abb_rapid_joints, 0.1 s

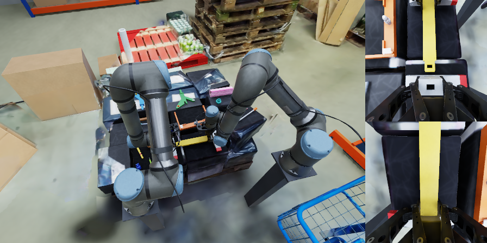R joints -35 -144 -119 -8 90 -36, 389 -80 15, 0 0 -100, 100 1 0, 45. L joints -93 -141 -134 7 76 86, 390 179 47, 1 -26 -96, -100 -1 0, 57. Camera -264 245 1146, 59 -12 -79, -22 -98 -1
T_ROB_R: MoveAbsJ [-35.5,-144.5,-119.0,-8.1,90.2,-36.1], vmax, fine, tool0;
T_ROB_R: g_MoveTo 45.5;
T_ROB_L: MoveAbsJ [-93.0,-141.3,-134.3,7.4,76.0,86.1], vmax, fine, tool0;
T_ROB_L: g_MoveTo 57.5;

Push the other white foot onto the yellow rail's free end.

T_ROB_R: g_MoveTo 5.2;
T_ROB_L: MoveAbsJ [-93.2,-141.8,-134.1,7.8,76.0,85.9], vmax, fine, tool0;
T_ROB_L: g_MoveTo 17.5;
